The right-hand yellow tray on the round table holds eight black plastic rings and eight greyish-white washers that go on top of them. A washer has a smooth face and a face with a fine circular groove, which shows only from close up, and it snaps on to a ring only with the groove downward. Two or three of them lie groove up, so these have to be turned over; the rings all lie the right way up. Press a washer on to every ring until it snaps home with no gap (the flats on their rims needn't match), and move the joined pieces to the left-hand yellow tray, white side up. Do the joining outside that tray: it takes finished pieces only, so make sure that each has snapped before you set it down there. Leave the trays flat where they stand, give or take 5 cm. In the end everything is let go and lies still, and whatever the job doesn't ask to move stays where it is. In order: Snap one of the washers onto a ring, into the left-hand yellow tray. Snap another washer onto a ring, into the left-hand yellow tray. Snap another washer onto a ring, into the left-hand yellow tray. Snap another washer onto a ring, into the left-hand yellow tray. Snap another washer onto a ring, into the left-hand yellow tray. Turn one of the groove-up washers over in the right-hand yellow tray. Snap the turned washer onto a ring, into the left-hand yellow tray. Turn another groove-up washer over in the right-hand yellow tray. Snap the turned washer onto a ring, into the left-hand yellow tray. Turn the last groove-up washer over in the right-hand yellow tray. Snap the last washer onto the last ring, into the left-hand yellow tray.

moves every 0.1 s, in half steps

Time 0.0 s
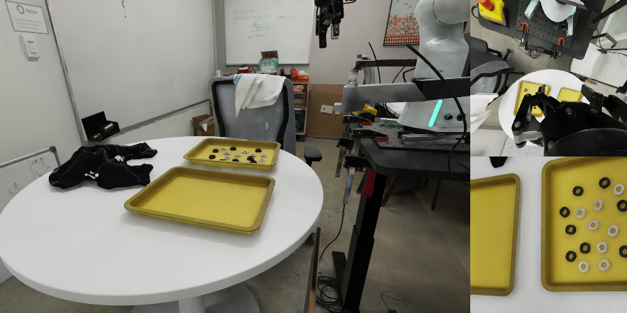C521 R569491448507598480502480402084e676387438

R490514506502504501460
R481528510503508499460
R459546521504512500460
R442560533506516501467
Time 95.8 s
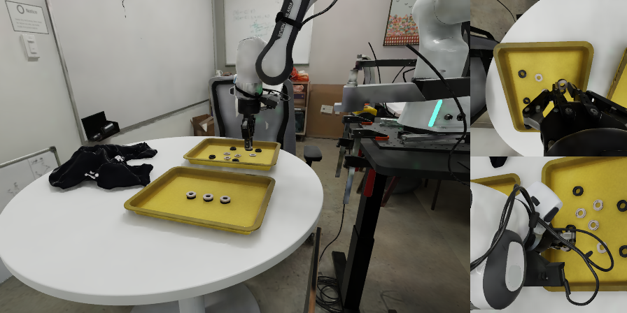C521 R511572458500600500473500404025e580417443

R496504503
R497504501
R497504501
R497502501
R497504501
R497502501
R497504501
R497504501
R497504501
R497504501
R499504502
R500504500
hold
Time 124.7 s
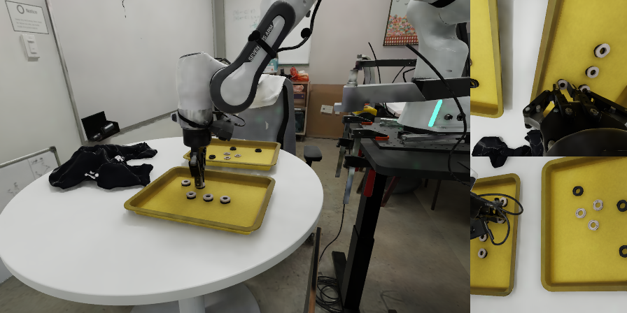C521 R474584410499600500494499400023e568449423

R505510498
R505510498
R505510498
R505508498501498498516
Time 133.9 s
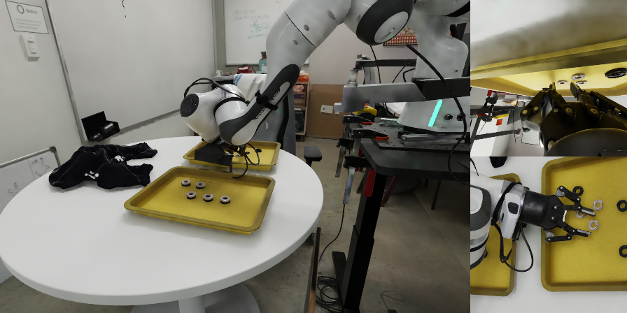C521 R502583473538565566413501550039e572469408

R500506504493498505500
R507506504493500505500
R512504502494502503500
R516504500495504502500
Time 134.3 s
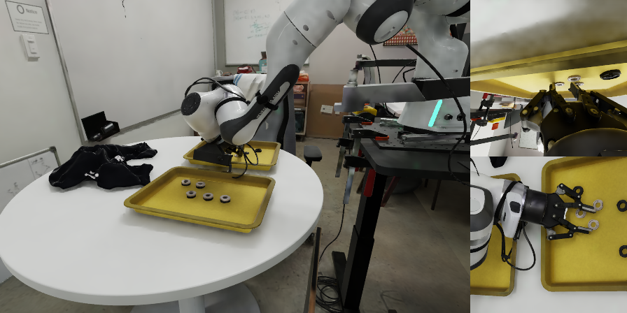C521 R500584474535567566412499547039e572468409

R516502500496504500500
R516502500496504500500
R516502500496504500500
R516502500496504500500
R516502500496504500500
R516502500496504500500
R516502500496504500500
R516502500496504500500
R518498500493504501500
R518492500490504502500
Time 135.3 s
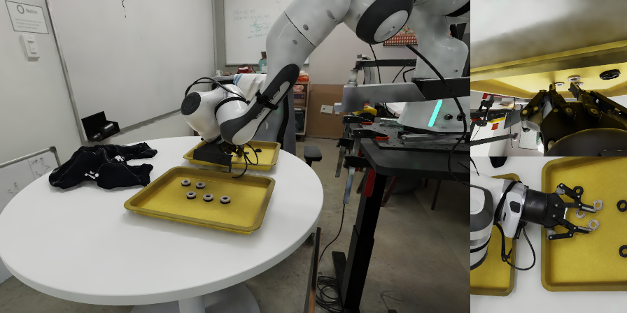C521 R500584474535567566412499547039e571468409

R518494500490504502500
R519496499490504502500
R519498494491504500500
R520500492491504500500
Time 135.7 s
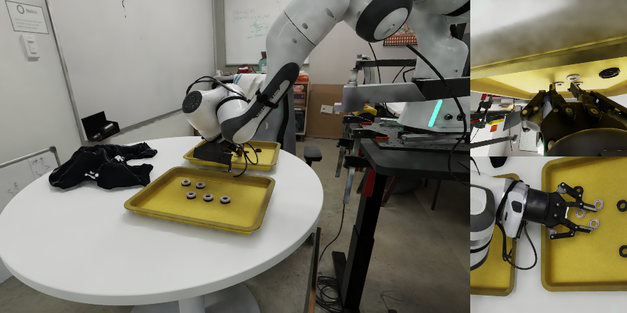C521 R500584475534568565412498547039e571467409

R520500492492504498500
R520500492492504498500
R520500492492504498500
R520500492492504498500
R520500492492504498500
R520500492492504498500
R517500493492502498500
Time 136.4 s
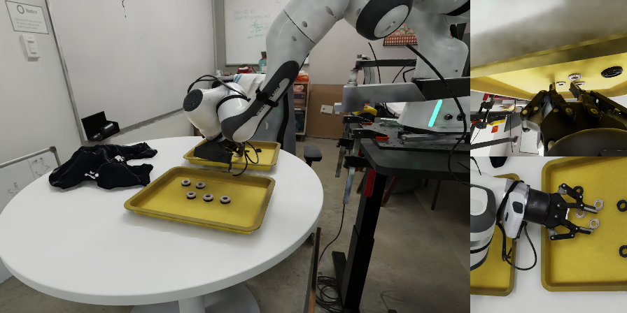C521 R501584474534569563413499549039e571466409

R513500493
R507500495
R502498496
hold
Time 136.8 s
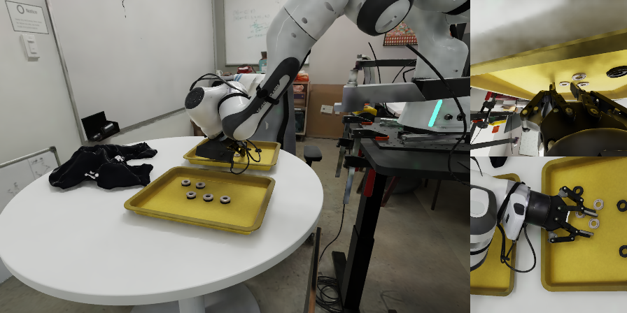C521 R503584474535571561413501549039e571464408

R496498498
R496498498
R496498500503498499462
R496498500503500499462
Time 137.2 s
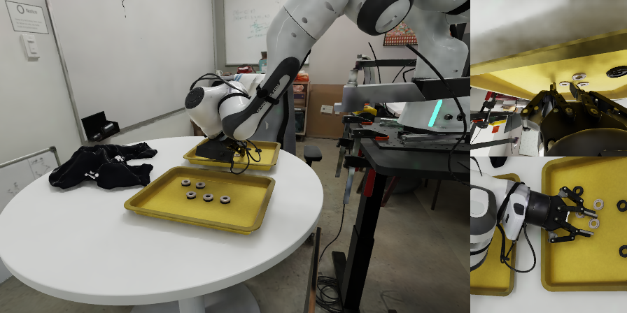C521 R503584474535571561413501549031e571464408

R496498500503500499465
R496498503503500499475
R497486505502500501478
R499474506502500501478
R506452510497488489478
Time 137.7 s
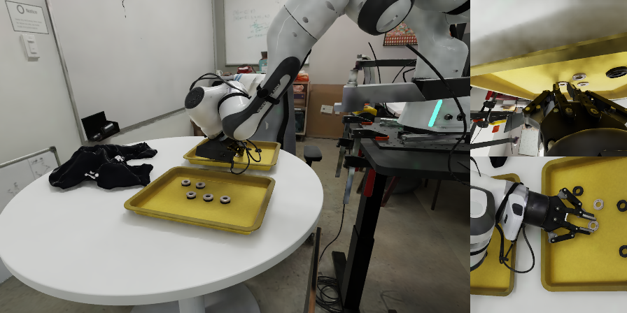C521 R503584473535571561413501549023e572463408

R513430514491476479490
R519430519486466472490
R525434525485462469490
R523452521473440449490
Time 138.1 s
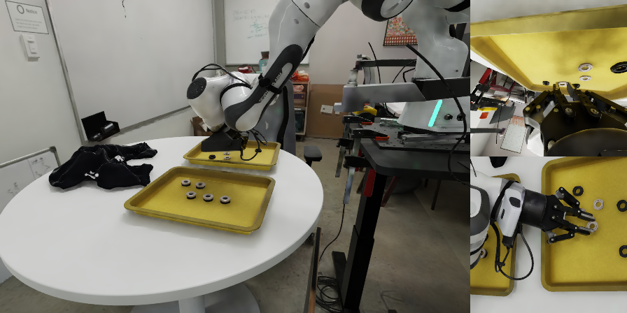C521 R505578474536571561408515537023e572458407

R517468516462418430490
R507480508454404417490
R498482508449398412490
R493482512446396410490
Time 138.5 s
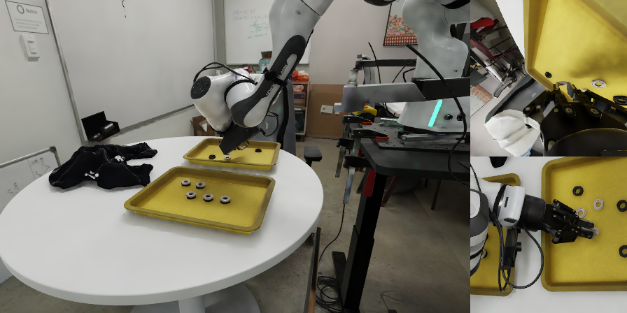C521 R508576474536569562416554489023e572452410

R491480513446396410490
R492480516446394410490
R492478516447394408490
R493478517449394409490
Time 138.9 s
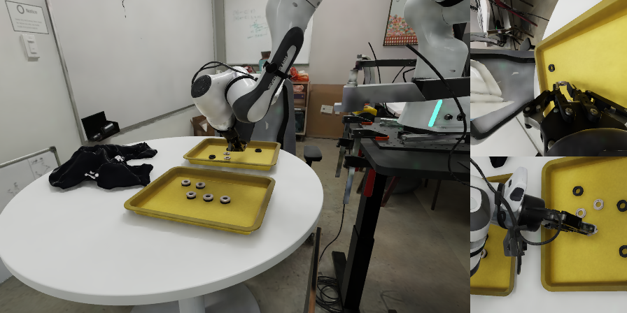C521 R508577474535571561479570432023e570447418

R494478520450394407490
R496476520451396408490
R498474524452396407490
R498474526452396407490
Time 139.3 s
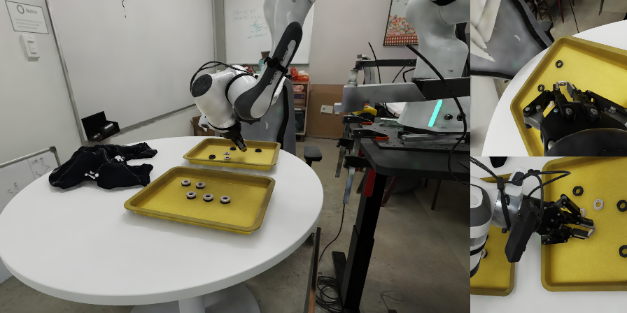C521 R507577473534572561550541424023e569445424

R497474528454396408490
R496480529473422422490
R495486531493448440490
R492492532516474457490
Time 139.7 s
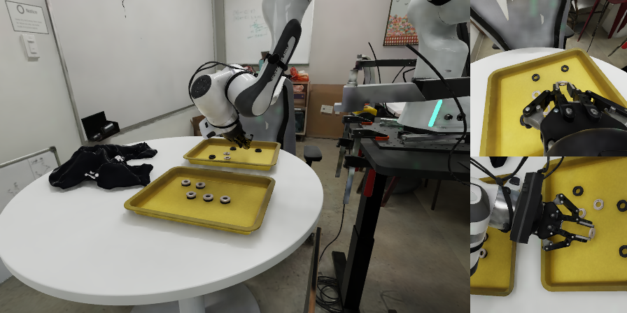C521 R509576472537569562585502447023e568445428

R486502531532486470490
R480514533538494479490
R476520532538496484490
R474522536532498490490
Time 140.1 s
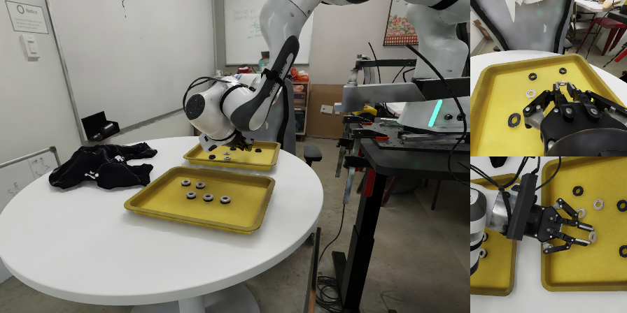C521 R511579472543557570587496450023e567455425

R470518539527498496490
R470508539521498500490
R473502538518498500490
R475498534515498501490
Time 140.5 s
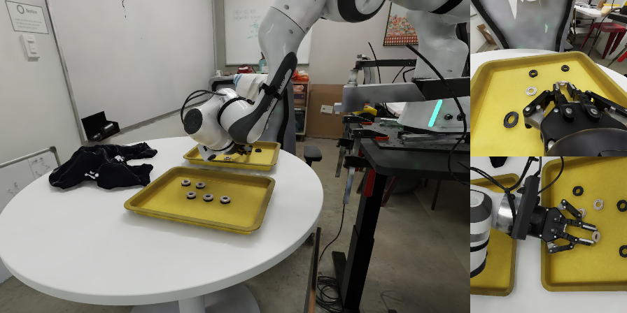C521 R510583472544553573587496451023e567463424

R478494533515500501490
R480496533514500503490
R480500533514500503490
R480504533512500502490
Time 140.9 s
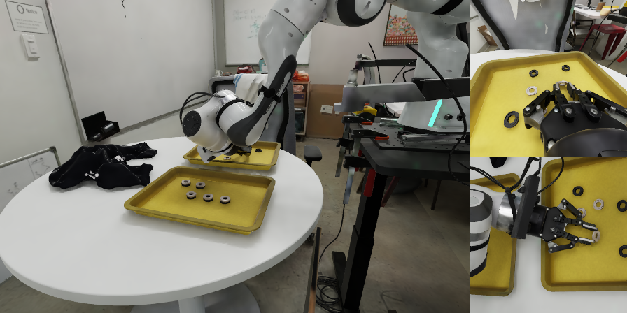C521 R510583473544552573587496451023e567466424

R480506533512498504490
R480506533512498504490
R481506531511498506490
R481506531511498506490
R481506531511498506490
R481506531511498506490
R481506531511498506490
R481506531511498506490
R481506531511498506490
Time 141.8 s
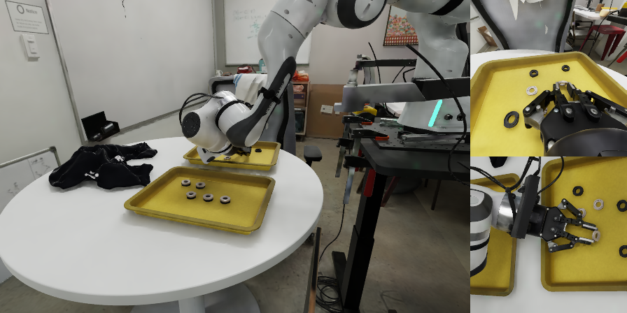C521 R510583473545551574587496450023e567467424

R488504523507498504516
R492504514504500502516
R492502514504500502516
R492502516505500503509
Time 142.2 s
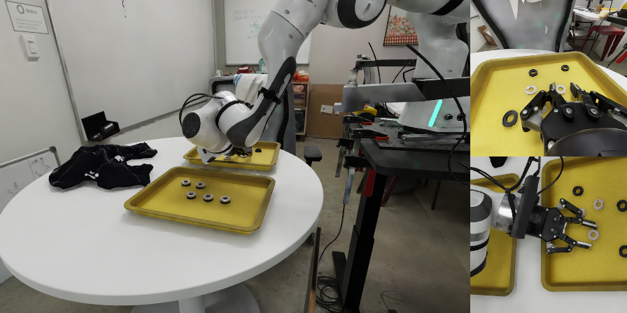C521 R510583472545551574587495451038e567466424

R491502518505500503500
R491502518504500505500
R492496516501506512500
R492490514495512518500
R494484511488522527500
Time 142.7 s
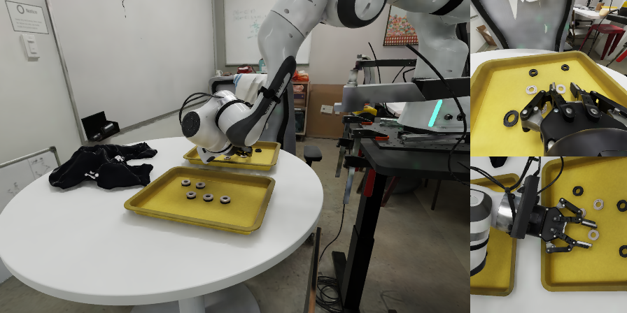C521 R509584472545553572586496449039e567465425

R497478510480530537500
R502472508477534540500
R510466507476538541500
R515466506477538540500
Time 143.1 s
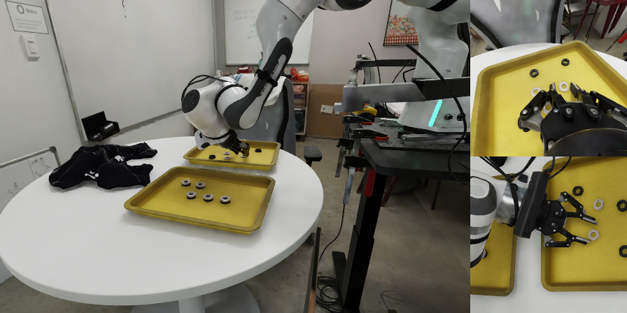C521 R507583472543569559579504438038e567455430

R519470503475538539500
R521474502475538539500
R520478504475540539500
R521480507475540539500
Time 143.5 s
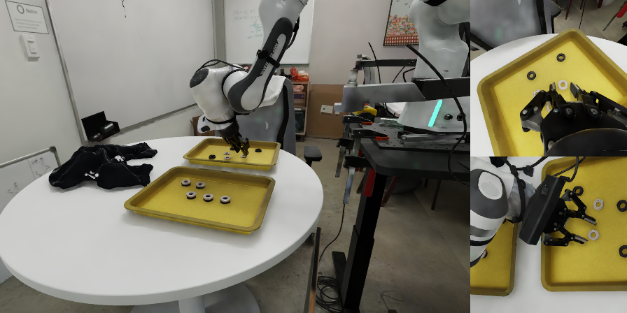C521 R507582471536584541566508426038e568443437

R519480508476540537500
R519482508476540537500
R517482507476538537500
R515482506476538537500
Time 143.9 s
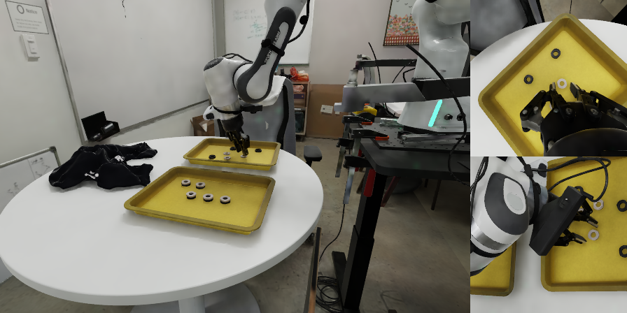C521 R507582470525594524552508415038e571435444

R514480508476538537500
R514480508474540536500
R515480510475540534500
R514480512479536532500
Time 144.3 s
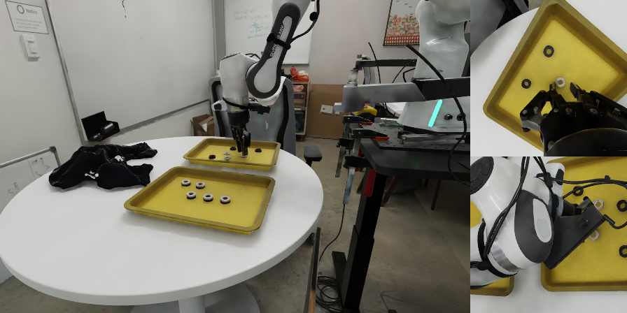C521 R507582469510599507535503407038e574429452

R512480511480530528500
R512482511488522518500
R510482510493514510500
R508484511498508504500
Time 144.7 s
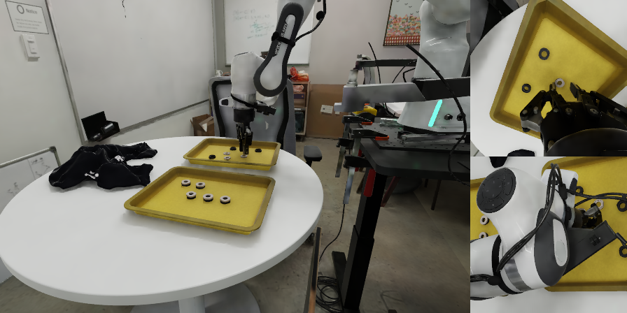C521 R508582469501600500526500404038e577427458

R505484512
R504486514
R505488516
R505490516
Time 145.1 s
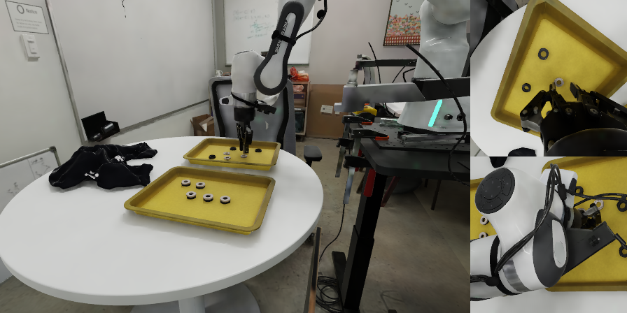C521 R508580469500600500525500403038e577426458

R504492514
R504496509
R503500504
hold
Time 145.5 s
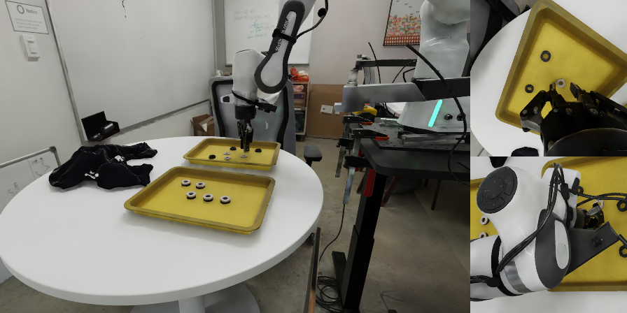C521 R509579471500600500524500403038e578425459

hold
hold
hold
hold
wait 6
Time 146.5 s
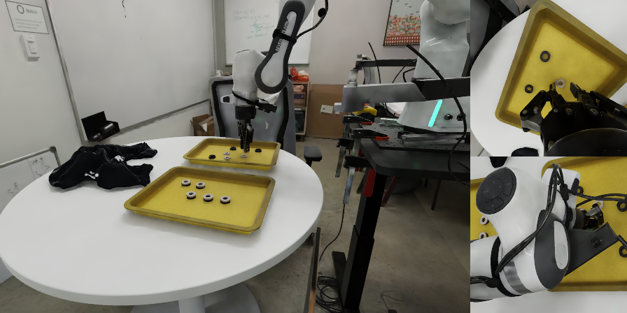C521 R509580471500600500524500403038e578425459

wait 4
R492510502
R487518502
R485522503
R486526501
R487528502
R490526502
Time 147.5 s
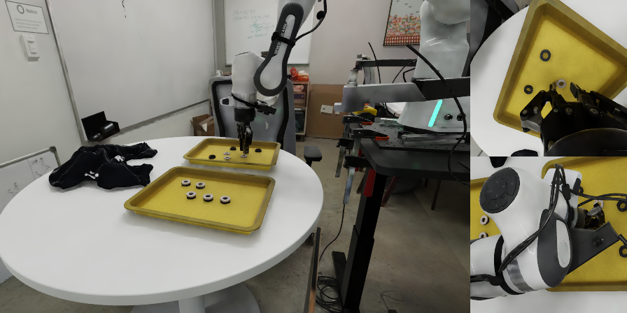C521 R508582471500600500524500403038e577427459

R492524502
R495522502
R496520500
R497518501
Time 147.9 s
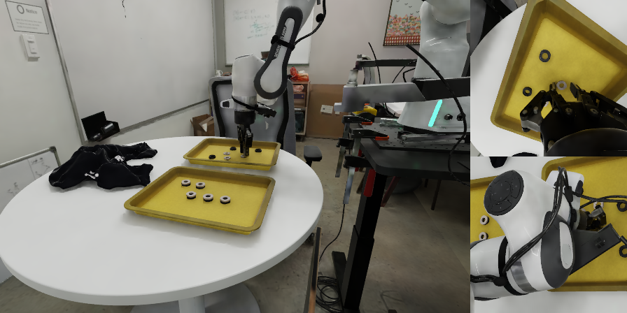C521 R509584471500600500524500403038e576428459

R496516500
R495514502
R495512502
R492510502
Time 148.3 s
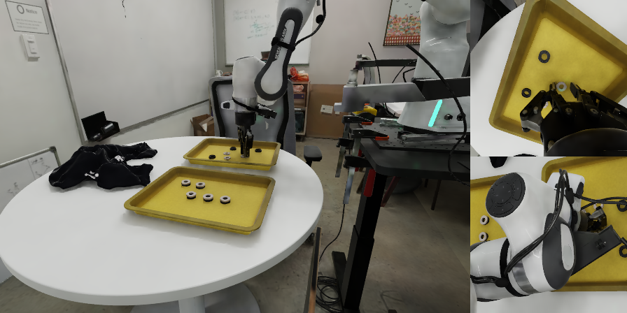C521 R509585471500600500524500403038e576429459

R492508502
R492508502
R492508502
R495508502
R497506501
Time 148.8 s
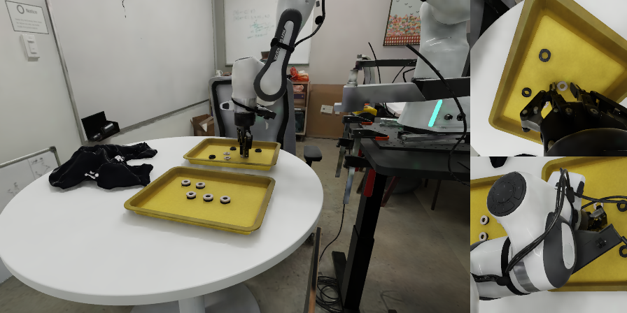C521 R508585471500600500524500403038e575430459

R497504501
hold
hold
hold
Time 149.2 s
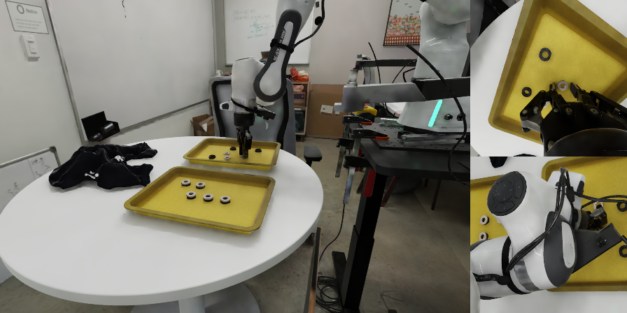C521 R508586471500600500524500403039e575430459

hold
R502502501498500499462
R502500501498500499462
R502502501498500499465
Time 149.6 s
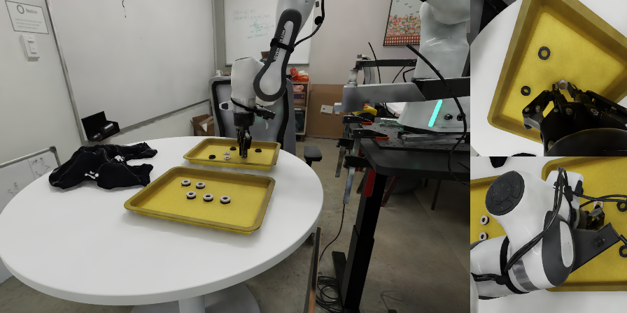C521 R507585470500600500525500403025e575430459

R506502506500500500475
R507490508500500500476
R509476509500500500476
R522452523
R538426536
R556422548
